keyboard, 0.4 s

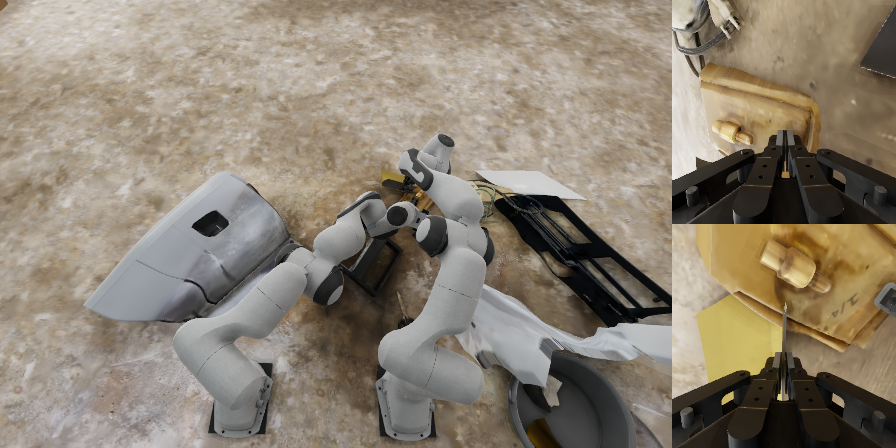R 317 1184 952, -28 95 12, -21 7 -98, 3. L 348 1217 846, 37 73 58, -40 69 -61, 1. Camera 1246, 2 84 54, 100 -2 0

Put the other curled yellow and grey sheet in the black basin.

R> a1 w1 x3 L> x1
